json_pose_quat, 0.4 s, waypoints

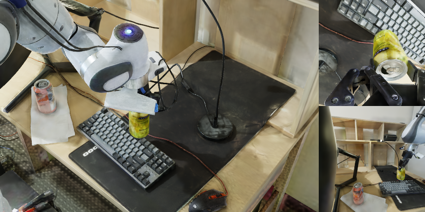R 520 38 172, 21 13 -97, -47 88 2, 64. Camera -80 -572 995, 54 48 -69, 66 -75 0
{"arm": {"position": [0.520, 0.038, 0.172], "rotation": [0.118, -0.239, 0.963, 0.039], "gripper": 0.064}}

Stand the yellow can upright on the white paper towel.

{"arm": {"position": [0.445, 0.186, 0.179], "rotation": [0.123, -0.352, 0.927, 0.046]}}
